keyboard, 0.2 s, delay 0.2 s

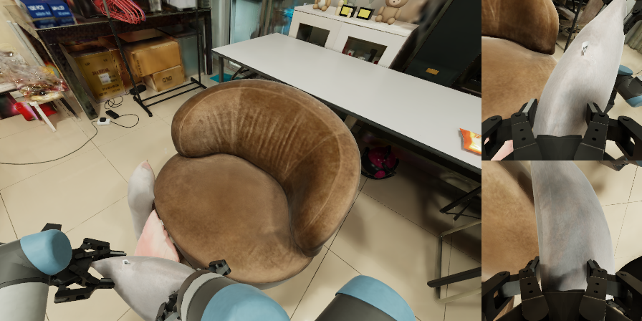R -69 472 77, -34 90 29, -74 -6 -67, 50. L -262 546 120, 90 44 7, 21 -28 -94, 55. Camera 1195, 6 74 67, 100 -8 0

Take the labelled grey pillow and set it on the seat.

R> a2 r1 w3 q1 j2 x39 L> a4 r9 w1 i1 q1 j2 x40
